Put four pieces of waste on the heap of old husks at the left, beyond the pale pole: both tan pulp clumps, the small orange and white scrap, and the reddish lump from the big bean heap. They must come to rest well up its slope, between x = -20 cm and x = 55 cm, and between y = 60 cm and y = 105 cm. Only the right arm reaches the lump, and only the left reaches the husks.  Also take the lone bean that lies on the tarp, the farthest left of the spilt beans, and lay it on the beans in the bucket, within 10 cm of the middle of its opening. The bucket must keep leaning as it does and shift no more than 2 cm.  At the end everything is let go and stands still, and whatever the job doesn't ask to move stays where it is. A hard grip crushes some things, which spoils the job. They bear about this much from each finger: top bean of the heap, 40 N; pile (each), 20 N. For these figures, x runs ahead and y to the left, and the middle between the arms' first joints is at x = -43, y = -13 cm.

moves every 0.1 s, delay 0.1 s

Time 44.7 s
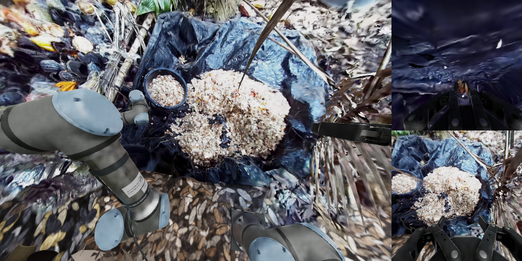C568 R583568277505587550599503486088 L390699356477597503519501598026

L498504500
L498504500
L498504500
L500500500
hold
L500499499
L501499499
L501498498
L501497498
L501497498
L501497499
L500498499
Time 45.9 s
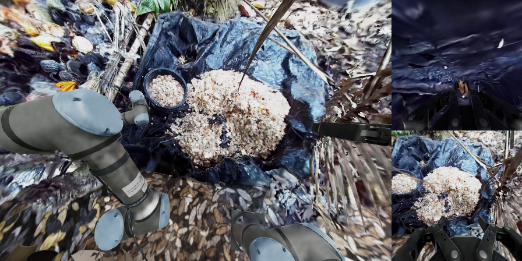C568 R583568277505587550599503486088 L390700356477597503519501598025

L500498499
L500499499500500500474
L500500499500500500474
L500500500500500500474
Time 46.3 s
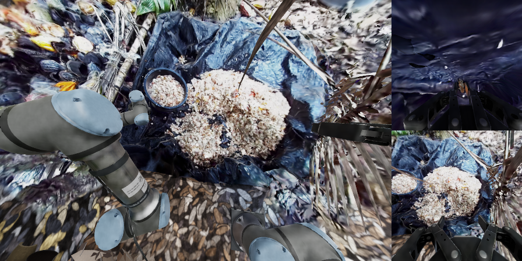C568 R583568277505587550599503486088 L391699356477597503519501598025

L500501500
L500501500500500500489
hold
L500500500
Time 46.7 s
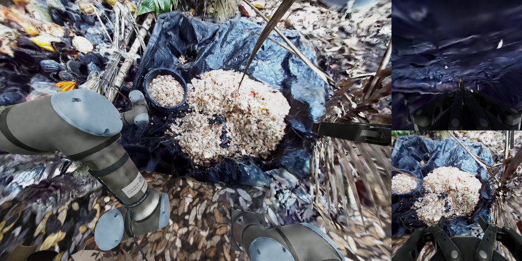C568 R583568277505587550599503486088 L391699356477597503519501598000

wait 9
L500499501500500500528
L500498501500500500528
L500498501500500500528
L500499501500500500527
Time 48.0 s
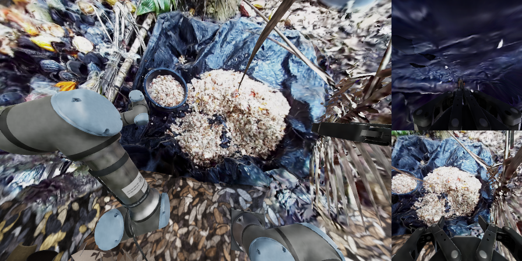C568 R583568277505587550599503486088 L391699356477597503519501598008

L500500501500500500513
L500501501
L500502501
L500503501
L500504501
L499505500
L499505500
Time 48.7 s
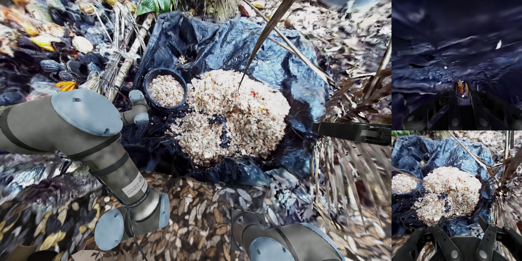C568 R583568277505587550599503486088 L390699356477597503519501598028

L499504500
L499503500
L500502500
L500502499
L500502499
L500502499
L500502499
L500502499
L499502499501501499493
L499502499502501499493
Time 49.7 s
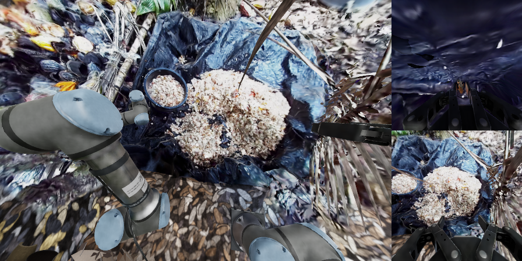C568 R583568277505587550599503486088 L390699357477597503519501598028

L499503499503501499493
L499503499504501499490
L499503499
L499503499
